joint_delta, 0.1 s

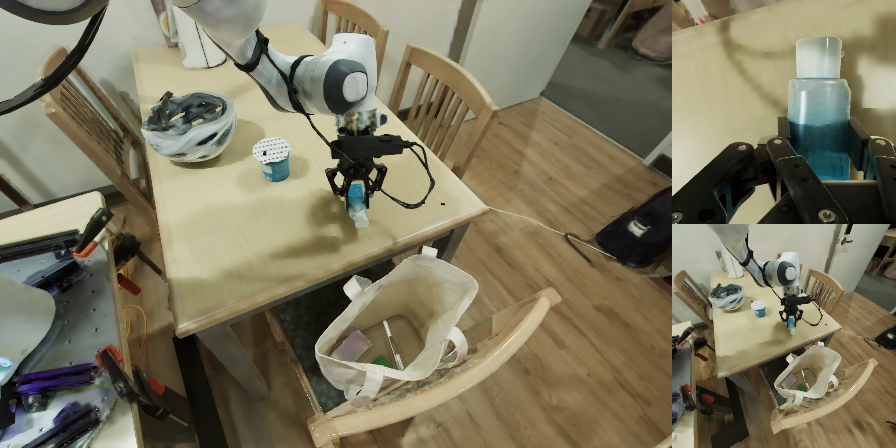R joints 3 55 4 -85 -28 127 -42, 655 6 38, -13 -35 -93, -93 37 -1, 43. Camera 355 -420 605, 31 55 -78, 87 -49 1

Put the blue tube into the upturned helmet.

R487364549365519505486459
